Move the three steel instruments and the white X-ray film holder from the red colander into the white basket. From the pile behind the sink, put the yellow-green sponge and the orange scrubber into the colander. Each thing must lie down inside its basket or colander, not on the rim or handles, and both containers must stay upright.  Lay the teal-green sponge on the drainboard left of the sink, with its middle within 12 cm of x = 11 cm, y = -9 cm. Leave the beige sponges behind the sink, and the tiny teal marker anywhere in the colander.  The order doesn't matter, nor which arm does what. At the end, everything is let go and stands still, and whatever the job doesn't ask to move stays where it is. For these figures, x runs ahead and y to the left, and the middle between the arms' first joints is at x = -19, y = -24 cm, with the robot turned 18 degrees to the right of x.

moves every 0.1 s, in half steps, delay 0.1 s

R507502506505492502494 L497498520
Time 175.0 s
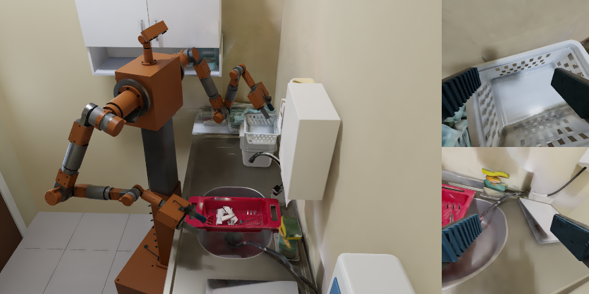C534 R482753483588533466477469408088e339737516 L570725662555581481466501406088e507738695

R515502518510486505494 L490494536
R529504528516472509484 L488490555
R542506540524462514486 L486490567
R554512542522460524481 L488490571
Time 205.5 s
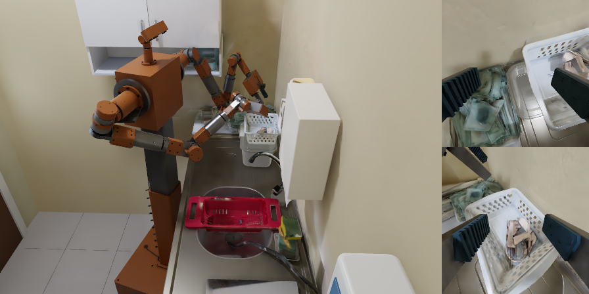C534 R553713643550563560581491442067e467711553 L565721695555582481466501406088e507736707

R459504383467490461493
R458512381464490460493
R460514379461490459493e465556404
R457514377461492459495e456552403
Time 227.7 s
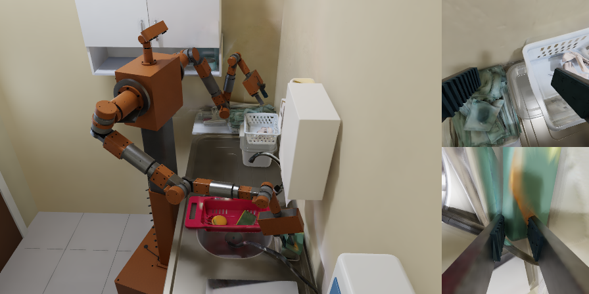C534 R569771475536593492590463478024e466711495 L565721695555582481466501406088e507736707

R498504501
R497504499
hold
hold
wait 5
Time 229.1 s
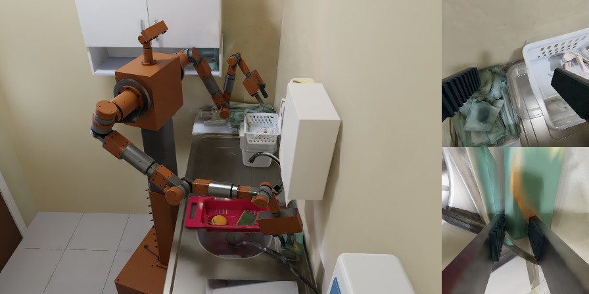C534 R568771476536593491590463477022e465712495 L565721695555582481466501406088e507736707

R494494502
R497496503
R497496503
R496496501
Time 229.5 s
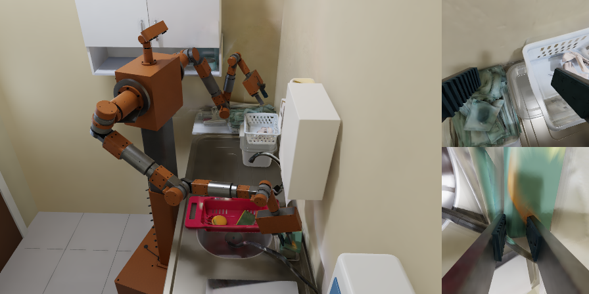C534 R567771477536593491590463478022e464713495 L565721695555582481466501406088e507736707

hold
hold
hold
R502492499
R504482499
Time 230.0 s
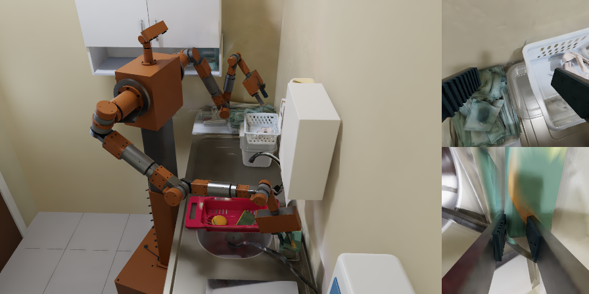C534 R567770477535593492591464478022e464713495 L565721695555582481466501406088e507736707

R507474495495492498500
R509470490489486498500
R510470486483482495500
R511470483483478494500
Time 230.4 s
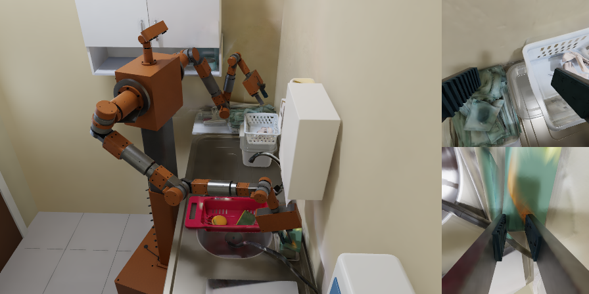C534 R568766476537592489591462486022e464713494 L565721695555582481466501406088e507736707

R512480481481478494508
R518488479481478494508e494508502
R520500478481478494511e495508504
R520508480481478494507
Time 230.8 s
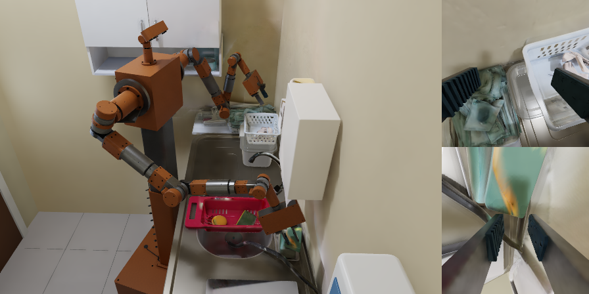C534 R572761471544588482590457508032e463714493 L565721695555582481466501406088e507736707

R520510478482478496510
R520508478483478495508
R515506484486484497507
R508506488490490497500
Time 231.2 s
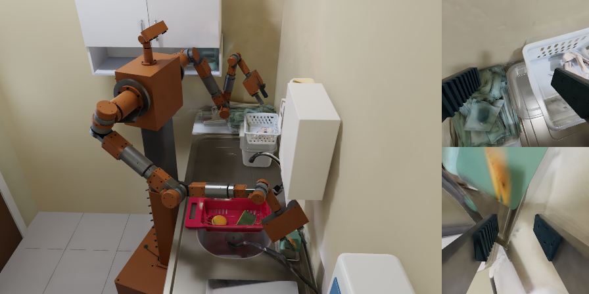C534 R577762465551583477585456530046e462715492 L565721695555582481466501406088e507736707

R504502494495494498500
hold
hold
hold
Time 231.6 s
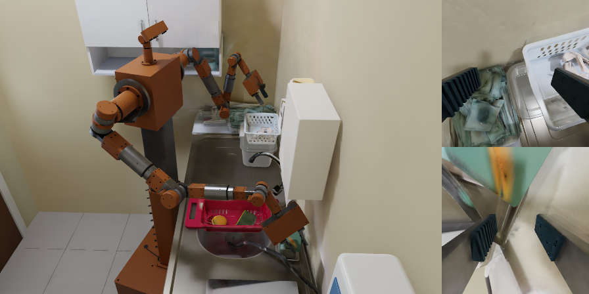C534 R577763465552582477584456533047e461715491 L565721695555582481466501406088e507736707

hold
R500508504
R501514508
R501516508
R501516508
R500512506
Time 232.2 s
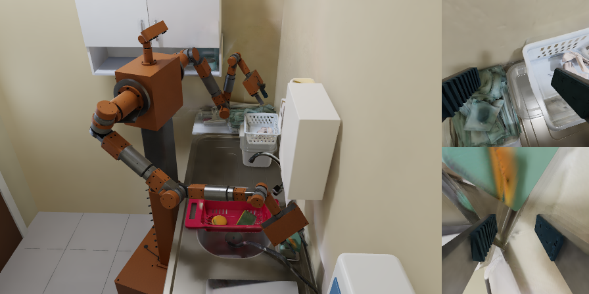C534 R577765465553582477583456533047e461716492 L565721695555582481466501406088e507736707

R500510504
R499506503
hold
hold
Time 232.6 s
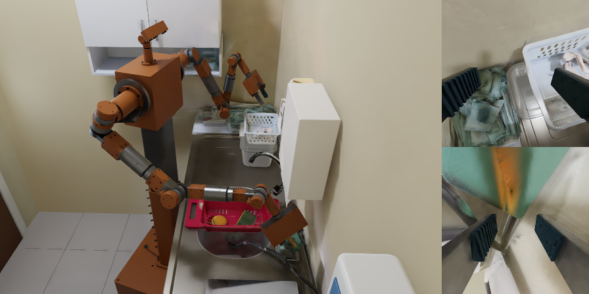C534 R577767466553582477583456533047e460717492 L565721695555582481466501406088e507736707

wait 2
R500510500
R500522500
R500522500
R500518500
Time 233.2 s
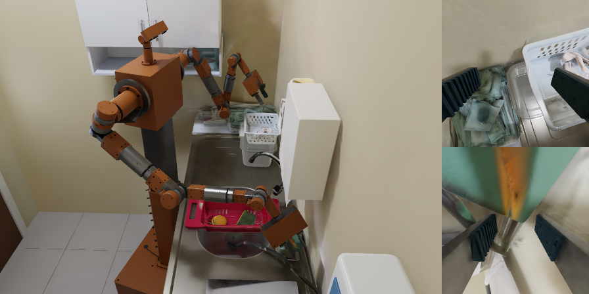C534 R577770466553582477583456533047e460717493 L565721695555582481466501406088e507736707

R491508505
R484502508
R479502508
R476500509
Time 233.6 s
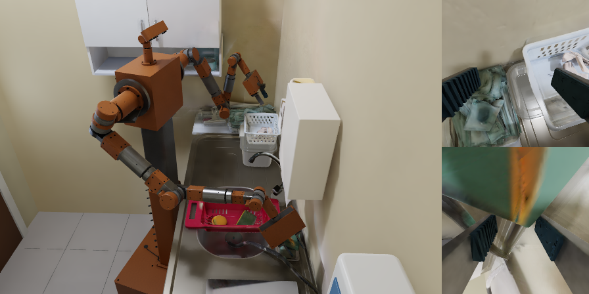C534 R575772468553582477583455533047e458719493 L565721695555582481466501406088e507736707

R476502509
R477502508
R483502506
R487500505e492512512
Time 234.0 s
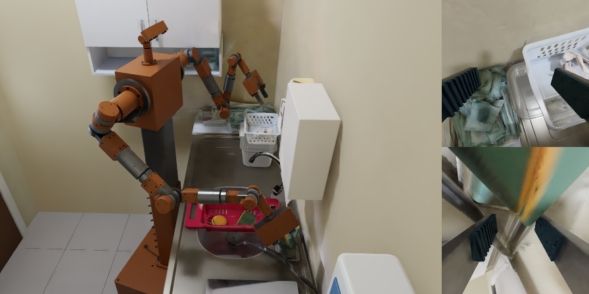C534 R571772470553582477583455534047e454724493 L565721695555582481466501406088e507736707

R492490503e497506510
R500484500
R502468499501502502500
R502456499503504501500
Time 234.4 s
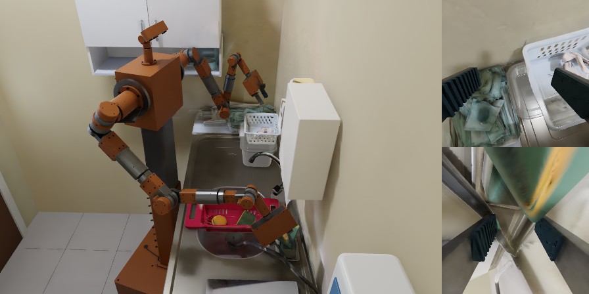C534 R568771470551583477584457532047e453725494 L565721695555582481466501406088e507736707

R500464506508514499500
R494476513513526501500
R494480519515528501540
R495480521515528501540
